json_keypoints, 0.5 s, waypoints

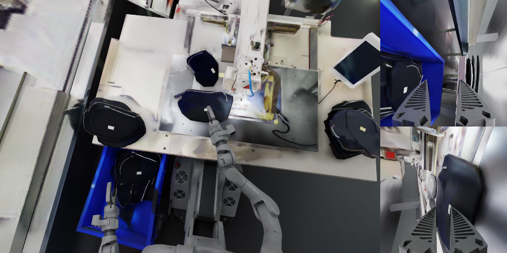R 706 73 506, 85 35 -40, -37 -15 -92, 35. L 190 572 393, 88 29 -38, 36 12 93, 83. Camera 289 110 1719, 24 5 -97, 15 -99 -1
{"right": {"points": [604.4, 31.0, 553.9, 716.3, 77.2, 531.2, 695.8, 68.7, 480.5]}, "left": {"points": [84.0, 537.3, 438.5, 208.2, 578.0, 441.1, 171.0, 566.1, 345.3]}}

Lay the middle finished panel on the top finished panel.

{"right": {"points": [546.3, 5.0, 539.2, 658.3, 51.8, 517.6, 637.5, 43.1, 465.5]}, "left": {"points": [84.1, 537.4, 438.3, 208.6, 578.0, 441.7, 170.7, 566.0, 344.2]}}
